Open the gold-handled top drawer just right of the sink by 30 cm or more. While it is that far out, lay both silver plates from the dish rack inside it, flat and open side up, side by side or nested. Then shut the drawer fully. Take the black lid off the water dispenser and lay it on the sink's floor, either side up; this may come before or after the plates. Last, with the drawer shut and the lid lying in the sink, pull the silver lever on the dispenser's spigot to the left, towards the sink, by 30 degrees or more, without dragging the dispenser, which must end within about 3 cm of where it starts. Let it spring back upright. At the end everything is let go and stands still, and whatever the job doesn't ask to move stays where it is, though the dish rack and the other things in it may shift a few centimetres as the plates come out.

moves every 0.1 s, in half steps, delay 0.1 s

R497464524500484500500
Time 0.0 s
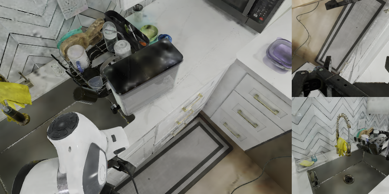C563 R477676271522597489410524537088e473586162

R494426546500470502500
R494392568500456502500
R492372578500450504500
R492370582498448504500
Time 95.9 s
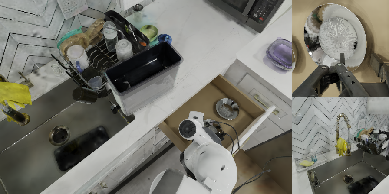C563 R574757328539589523424545454047e526617241

R496498500
R496498498
hold
hold
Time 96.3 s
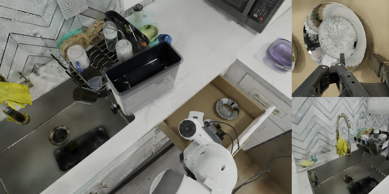C563 R573757328538589523423545454047e526617241

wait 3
R491468493
R481442488
R490404481
R501376472
R524360453496498500500
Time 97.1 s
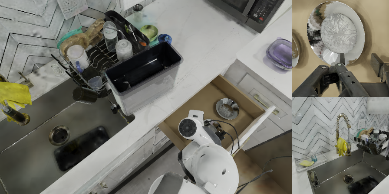C563 R571750328537590524423544454047e525612237

R539356432494498501500
R551372402487492510500
R555394382482488516500
R538432402484488514500
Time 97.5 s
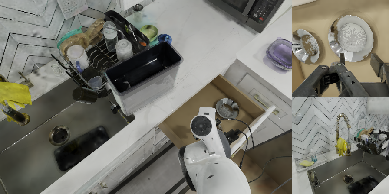C563 R578730320534591523422541452047e522600225

R533454409484488514500
R526466419486488514500
R528470423486488516500
R526472441488490513500
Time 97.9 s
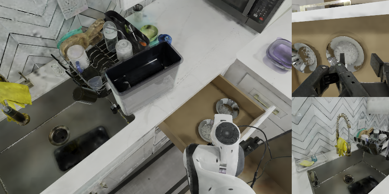C563 R584722306525595518423531445047e521594214

R532478439491492511460
R536484436491492511460
R541488427491492511460
R537488442493494509465
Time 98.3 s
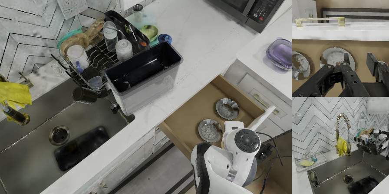C563 R590720294517598513424522439025e521592208

R539498442495496507476
R539508442495496507485
R544514435493496507495
R536512452495498507500
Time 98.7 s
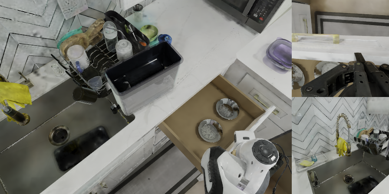C563 R596721283513599510425517436000e522592205

R528538471497498506500
R519564490
R514590498
R517580506
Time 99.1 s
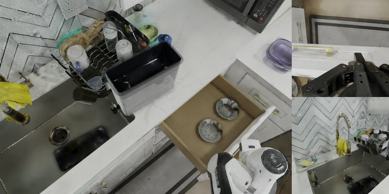C563 R597725278511599508425513435000e525593203

R507580527
R494578546
R482558564
R475540573
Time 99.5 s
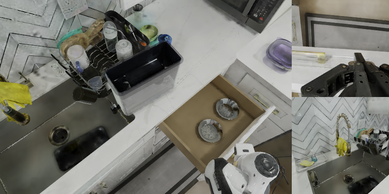C563 R595736278509599508426512434000e531597205

R472524581504504500500
R471514585506504501500
R462514594511504509500
R448518608516506516500
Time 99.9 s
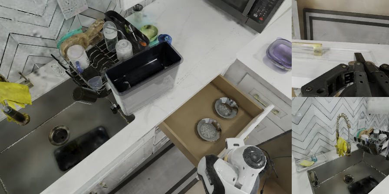C563 R590739284508599509426512434000e532599209

R441520618519506523500
R435522621523506527500
R435524621525504529500
R437524617525504529500
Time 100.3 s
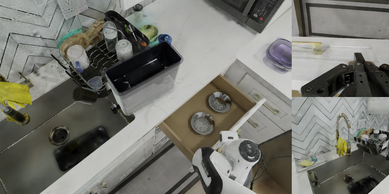C563 R581740295500599515424510436000e534601210

R439526613525504529500
R439524613525504529500
R440524611525504529500
R440522611527504530500
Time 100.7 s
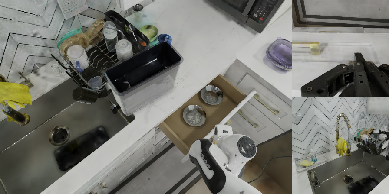C563 R570742308486596525423505437000e540606210

R437522613526504532500
R437522613526504532500
R437520615525506529500
R437520617525506529500
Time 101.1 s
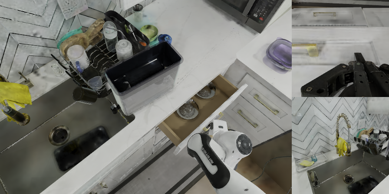C563 R561744317476592532422501437000e545612211

R442518610523506525500
R442516610518506518500
R442514608513504512500
R459512588507504507500
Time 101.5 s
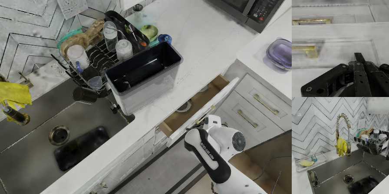C563 R552745328467586539422499438000e550620212

R461510586505506505500
R466508580503508504500
R475510567501508504500
R480510564500508502500
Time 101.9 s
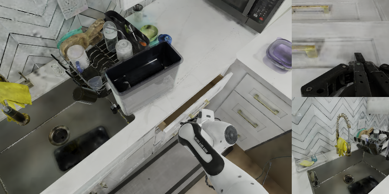C563 R545745336465584541423499437000e550622217

R483512558500508502500
R489512553500508502500
R492512551500508502500
R492512549500510502500
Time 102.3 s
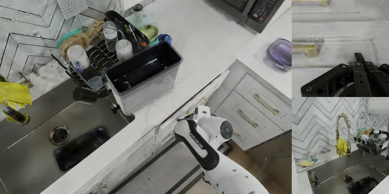C563 R542745340465584540423498436000e549623220

R497512544500510502500
R497512544502508502500
R497512544502508500500
R494512546502508500500
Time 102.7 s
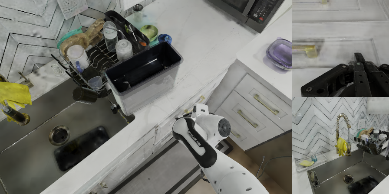C563 R540745342465584540423498436000e548624222

R492512549502508500500
R494512546500510502500
R497512544500510502500
R501512538500508502500
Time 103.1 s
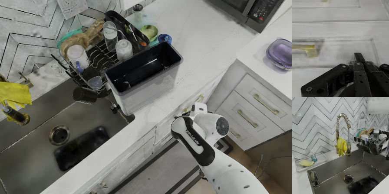C563 R539745343465584540423498436000e548624223

R504512535502508502500
R506512533502508500500
R506512531502508500500
R504512529500508500500
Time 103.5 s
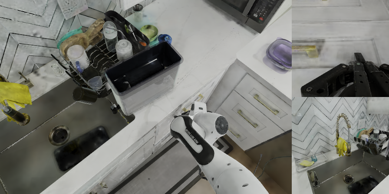C563 R539745344465584541422498437000e548624224

R501510524
R500506516
R497502510
R493498507
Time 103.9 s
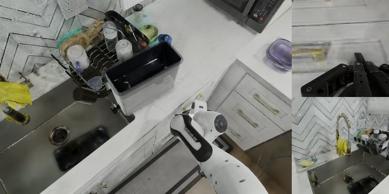C563 R541747347467585542420498440000e547626226

R491498505
R489498505
R489496505
R489496505
R489496505
R489496505
R489496505
R489496505
R508490481
R525482459
R530480455
R545470431
R554466408
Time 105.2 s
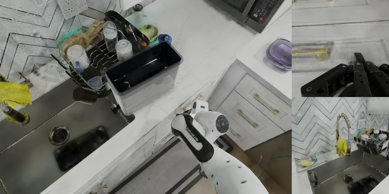C563 R542745347467584543419498441000e548626225

R544470407498494500500
R525438396489492491540
R503408392482490484540
R475372394473490474540
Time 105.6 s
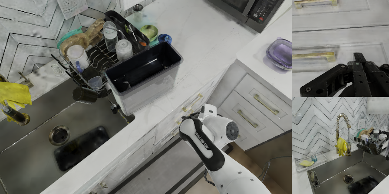C563 R549741342467583545418499442007e549623218

R476396402473492476540
R468390397467494472540
R465390391464496469540
R464378389460498467540
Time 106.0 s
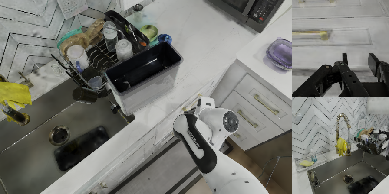C563 R543723339473588539421503439044e538608215

R462368384458500463539
R483408391466502468530
R486412385464502465520
R475424380464506463512
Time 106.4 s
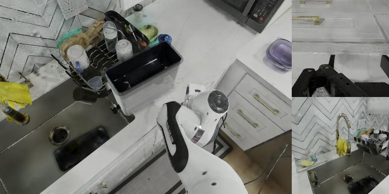C563 R533701335484595528423506436086e515591212

R457420380465510461500
R446440382469514460500
R446464382473518458500
R454486383475520459500
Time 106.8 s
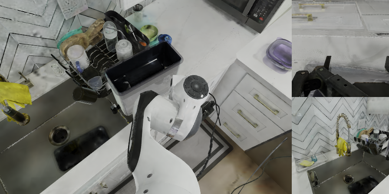C563 R520688331492597522423508437088e494585209

R485502393478520465500
R490512400484522470500
R488518406487524472500
R473524408489526474500
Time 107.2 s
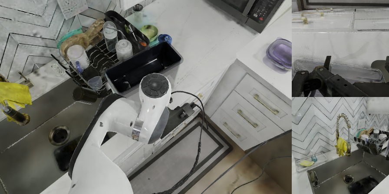C563 R507684324507598518420516442088e467585203

R486524416489522478500
R482524417489522476500
R482524419491524475500
R472528418491526475500
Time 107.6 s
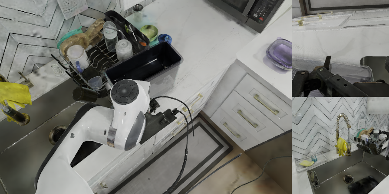C563 R495685320514597518418522447088e455587197

R487528424491524477500
R485528428491524475500
R484528432493524475500
R474530434493524473500
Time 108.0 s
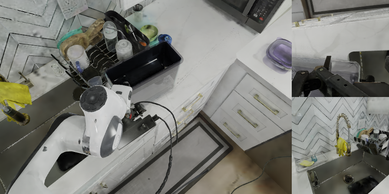C563 R484685317521596518417527452088e447591192

R492530438493522475500
R492528449495520473500
R493526461498518471500
R486526470500516470500
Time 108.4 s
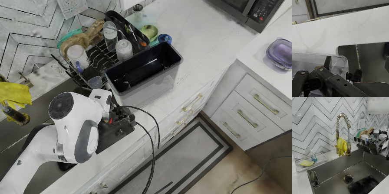C563 R470685315529593520417536457088e438596186

R501524474498514471500
R503520488500510470500
R505518505502508466500
R502518518504506464500
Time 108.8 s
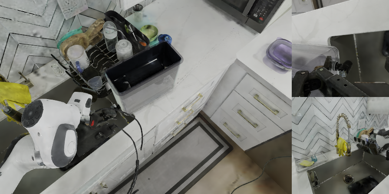C563 R460686315535590525420543458088e432601182

R520518517502506466500
R528520532504504464500
R534522547507502463500
R533524557507502463500
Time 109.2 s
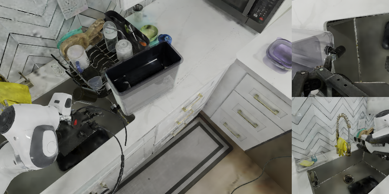C563 R448685320541585532426552457088e427606181

R542526548504504464500
R565536544502508470500
R586542541499510474500
R598548538497512477500
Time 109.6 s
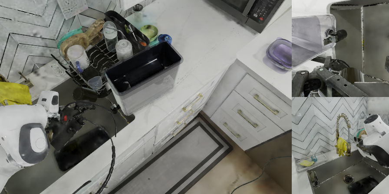C563 R441686327546579539433560457088e422611184

R602548535497512479500
R599546529494512481500
R596542522494512481500
R593540516494512483500
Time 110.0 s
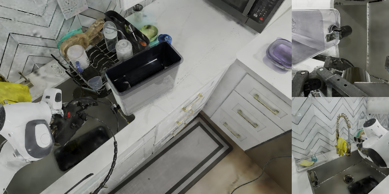C563 R443689332548578541435563458088e420614189

R591540515494512483500
R591540513494512483500
R591540513494512483500
R592538509492512483500
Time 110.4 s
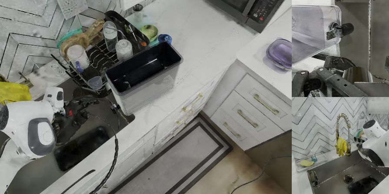C563 R444690334549577541435564458088e419615191

R590536505492512483500
R591532501492512483500
R589532499492512485500
R589530499492512485500
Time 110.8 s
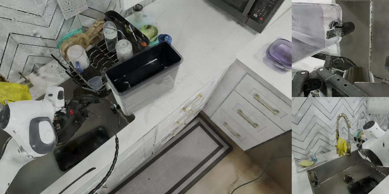C563 R444691336549577542436564458088e419616192

R589530497492512485500
R583528496494512485500
R563520496495510489500
R535510494497506494500
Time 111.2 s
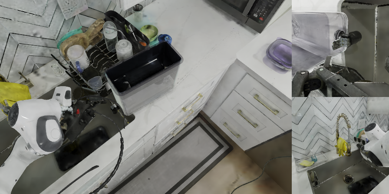C563 R454695336555575537437567460088e418618195

R509502493
R493498493
R489496493
R491496495
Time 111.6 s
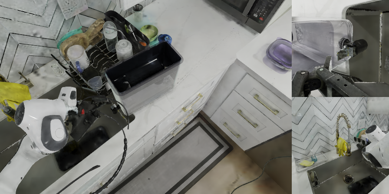C563 R456695336557574536438568460088e417619196

R493496495
R496496498
R498494498
R500496500
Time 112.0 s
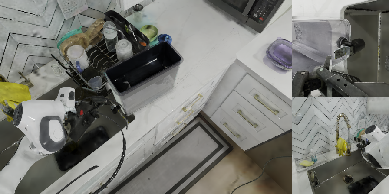C563 R455695335557574536438568460088e417619196

hold
hold
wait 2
R507512505
R517522510
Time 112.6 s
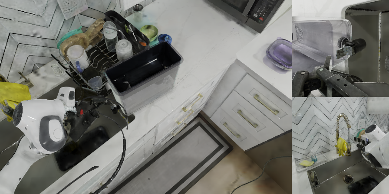C563 R455695335557574536438568460088e417619196

R525534513
R530544518
R526550519
R522550521
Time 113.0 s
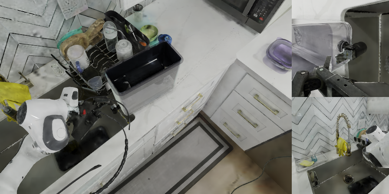C563 R458698336557574535438567460088e417619198

R504542513
R490534503
R480528498
R476524495
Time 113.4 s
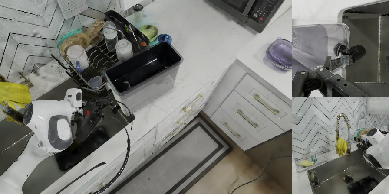C563 R459702336557574534438567459088e417620200

R473526493
R473526493
R471530490
R473536489
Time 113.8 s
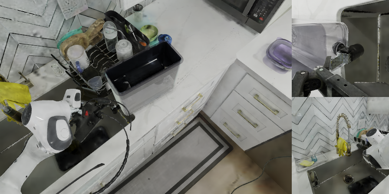C563 R458702336557574535438567459088e417620199

R475538487
R477540487
R485538490
R491534493
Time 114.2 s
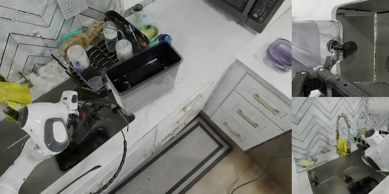C563 R454703335556575535438567458088e416620198

R499528496
R500524498
R502522498
R502522498
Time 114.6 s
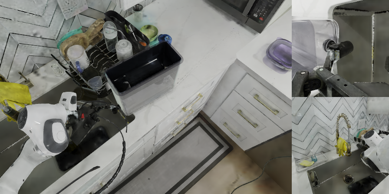C563 R453704334556575535438566458088e416621198

R502520498
R504516500
R502512498
R500510498
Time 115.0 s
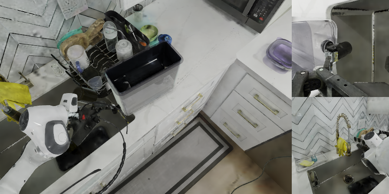C563 R454706335556574536438567459088e416622197

R499508496
R499508496
R497506496
R497506496
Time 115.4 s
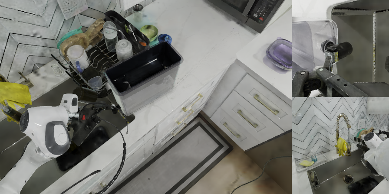C563 R454706335557574537438568460088e415623198

R497506496
R497506496
R497506496
R497506496
R497506496
R506498503
R517490508
R528486516
R539482523
R530466518
R514452514
R492434499
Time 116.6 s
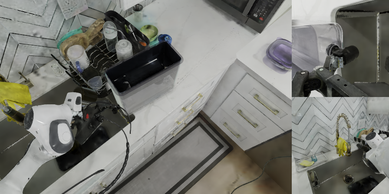C563 R459705336558573536438568462088e415622198

R476420485496496501500
R463396455496496501500
R459378428494496501500
R461368408494494501500
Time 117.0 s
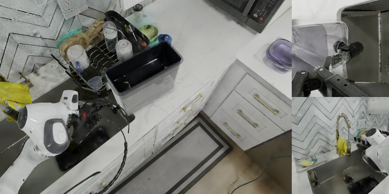C563 R455697334557573537437568463088e416621194

R470366398494496501500
R489404424492496499500
R506440454492498499500
R520470482492498497500
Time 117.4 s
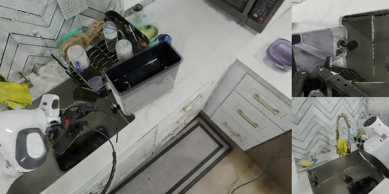C563 R448682321555574538437567462088e419616179

R529480498493500495500
R526478501495498495500
R522476505495498495500
R516478504
